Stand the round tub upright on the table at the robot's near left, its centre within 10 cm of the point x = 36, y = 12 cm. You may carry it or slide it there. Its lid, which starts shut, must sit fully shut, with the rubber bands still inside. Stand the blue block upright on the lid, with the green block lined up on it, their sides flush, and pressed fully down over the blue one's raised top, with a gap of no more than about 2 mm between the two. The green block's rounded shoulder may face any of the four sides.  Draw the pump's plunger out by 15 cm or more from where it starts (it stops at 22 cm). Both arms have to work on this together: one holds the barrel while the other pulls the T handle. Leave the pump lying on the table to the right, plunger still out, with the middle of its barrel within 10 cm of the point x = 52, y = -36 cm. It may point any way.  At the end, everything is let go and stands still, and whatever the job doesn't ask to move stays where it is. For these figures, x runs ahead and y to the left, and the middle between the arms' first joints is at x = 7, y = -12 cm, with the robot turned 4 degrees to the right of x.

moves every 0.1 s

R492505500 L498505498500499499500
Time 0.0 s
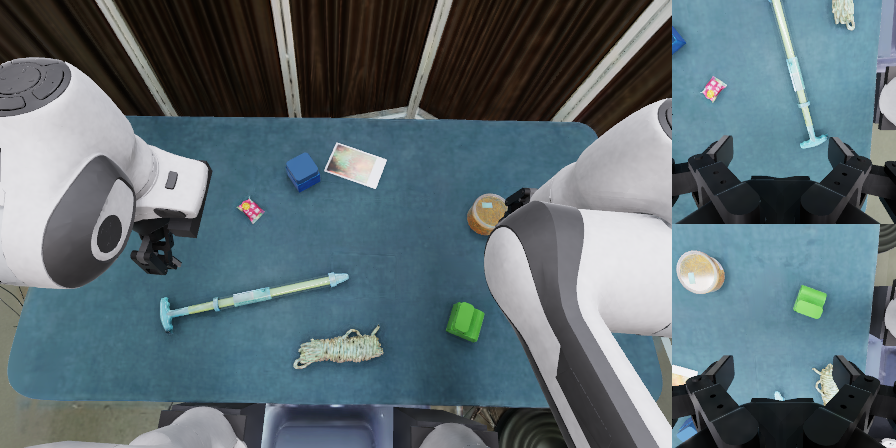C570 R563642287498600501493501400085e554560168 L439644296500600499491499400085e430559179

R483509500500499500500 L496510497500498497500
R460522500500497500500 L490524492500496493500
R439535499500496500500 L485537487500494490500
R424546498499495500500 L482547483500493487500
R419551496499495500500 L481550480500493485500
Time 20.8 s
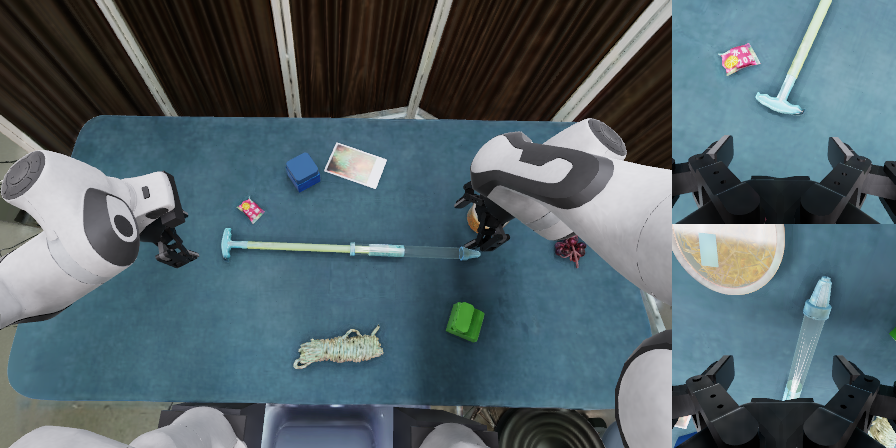C570 R568695320468595496511499401085e566558236 L425687311526596509536499407085e423552217

R550508538496491526500 L558517567496493510500
R548508539496491526500 L557516567497493509500
R546507540497491525500 L556516566497492509500
R544507539497491524500 L553515564497493509500
R542506537497490523500 L550514562497494509500
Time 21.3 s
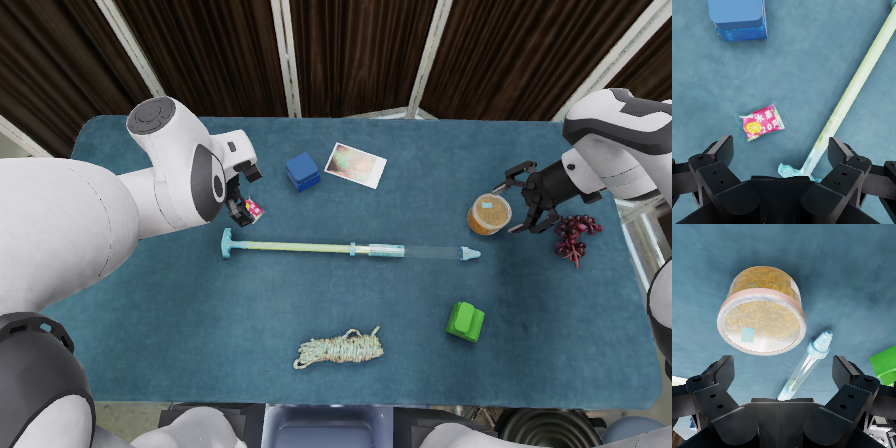C570 R591695329443581486522498402085e585572251 L451692334514599505544499410085e438556241

R539506534496490521500 L547512558497495508500
R538507531496490519500 L545510555497495507500
R529511526497491516500 L543509553497495507500
R521514522497491515500 L543508553497495507500
R510517517499493511500 L539507549497496507500
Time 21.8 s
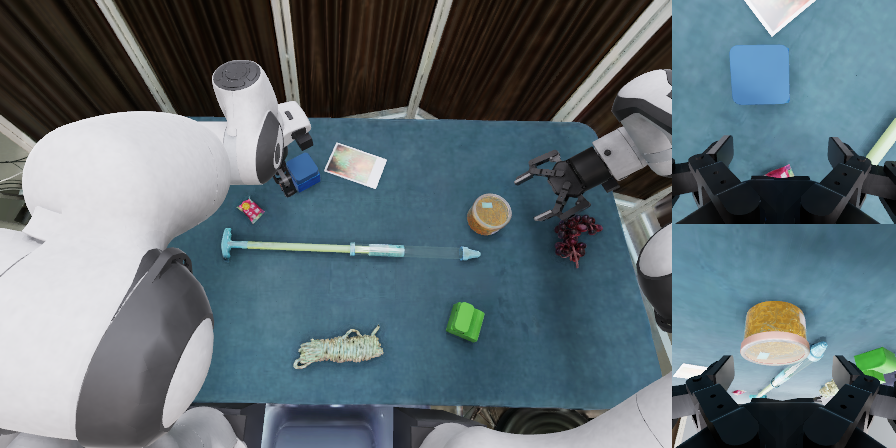C570 R605696335430568477529498404085e599590260 L470696350506600502549498413085e451565255

R503518514500494508500 L536506545498496507500
R499515511501495505500 L526504536499497505500
R496510507501496504500 L517502528499497504500e511518518
R495505506501496503500 L506499519500498503500
R494501506502496503500 L500496512
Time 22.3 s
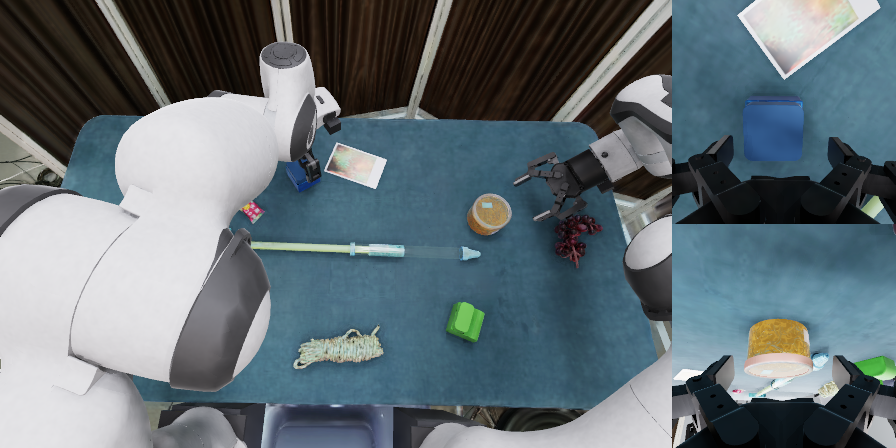C570 R607701337428565476530498405085e602598263 L479699360501600500552499414085e458573262

R494500505502496503500 L498494508
R494500505501496503500 L497493506
R494501505501496503500 L498493505
R494501505501496503500 L499493505
R494502505501497502500 L500493504
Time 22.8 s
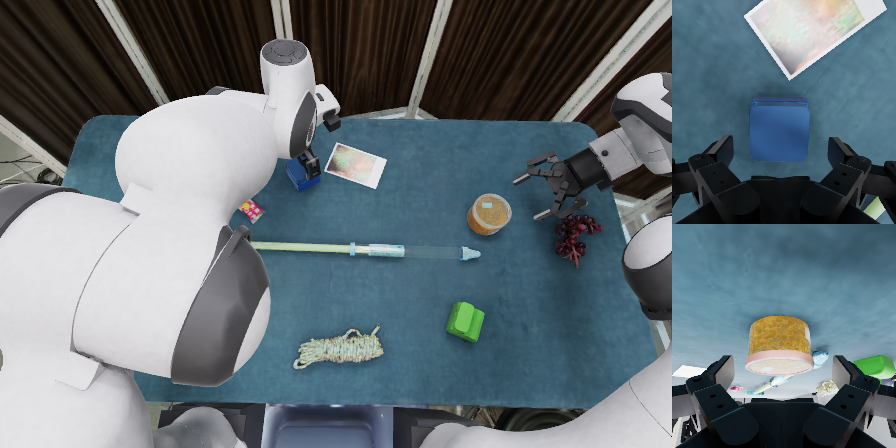C570 R606700337428565475532499405085e602598264 L479699361500600500552500415085e458574263

R496503504 L500495503
R498503502 L500497501
L500498499
L500499498
R501498499 L500499498
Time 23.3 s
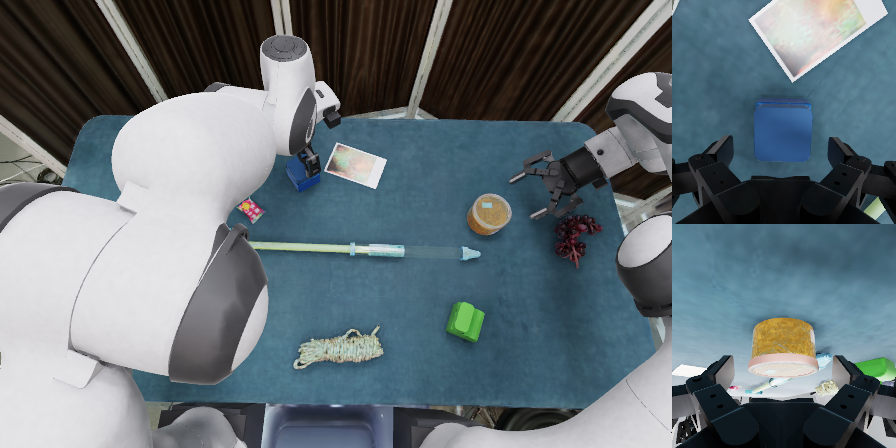C570 R605702338428564474533500406085e602600265 L479698362500600500553500415085e457574263

R501498499 L500499498
R500498499 L500499498
R500498499 L500499498
R500499498 L500499498
R500499498 L500499498
R500499498 L500499498
R500499498 L500499498
R496502497 L500502498
R493506496 L500505498
R483516493 L500513498
R473526490 L500520499
R467530489 L500527501
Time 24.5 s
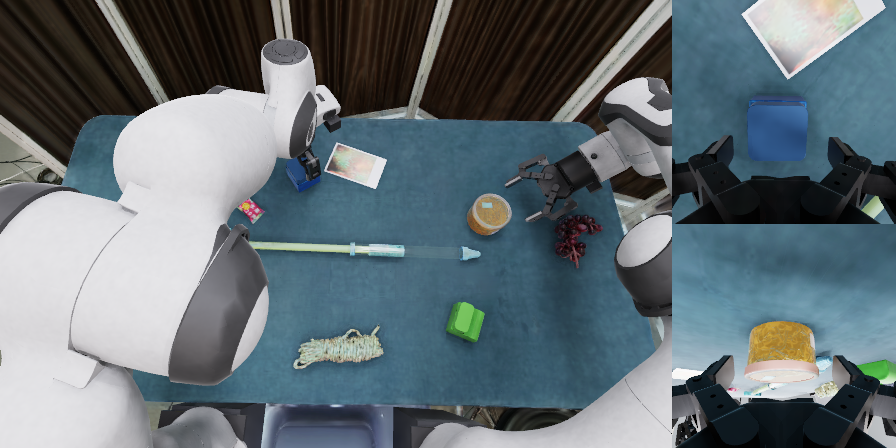C570 R602706337428564473534499406085e601600265 L479700360500600499552499415085e458574263

R464529488 L500533505
R467521489 L500535507
R471513491 L501536509
R477506493502502500500 L501532509
R481503495503503500500 L502528509
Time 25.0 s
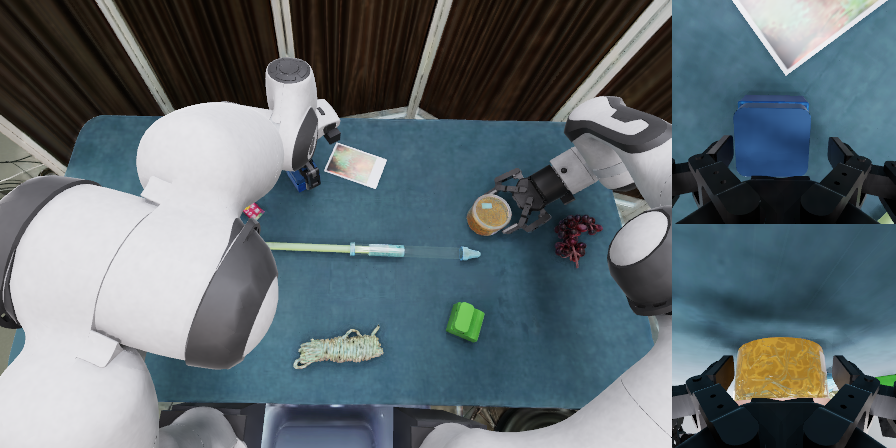C570 R593714333429564471536497407085e599599266 L478708359498600498552499415085e459577266

R485501497503503500500 L503522510
R487501499503503501500 L503517511
R489500500502503501500 L504513511502499498500
R490500501502503501500 L504511511502499498500
R491500502502504501500 L504510511502499498500
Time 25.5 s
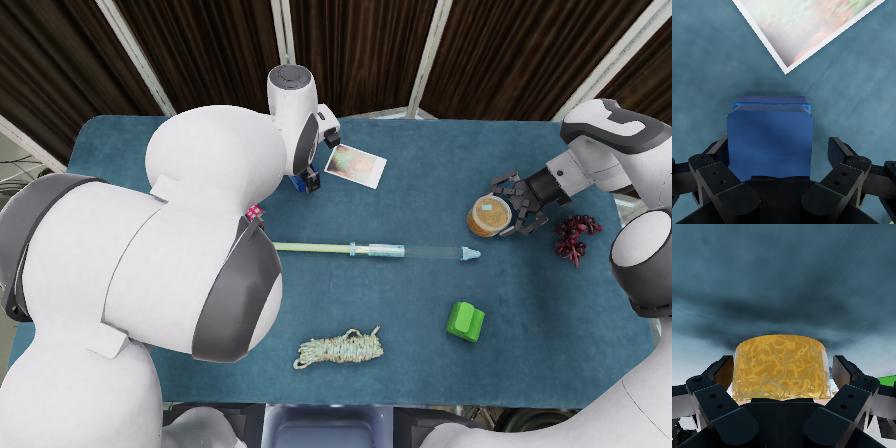C570 R591714332429564471536498407085e598598266 L478711359498600498552500415085e460579267

R491500503502504501500 L504510511502499498500
R492500503502504501500 L504510511502499498500
R492500503502504501500 L503509510
R493499502502503500500 L502508508
R495499501 L501504505
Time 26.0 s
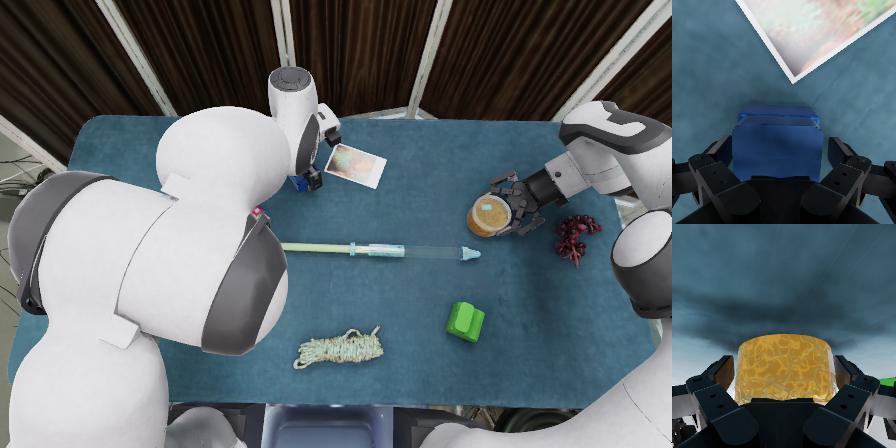C570 R590714332428564474534499406085e598597265 L479714361499600500554500416085e461580269

R497499501 L500501503
L499498501
L499496499
L499497498
L499497497
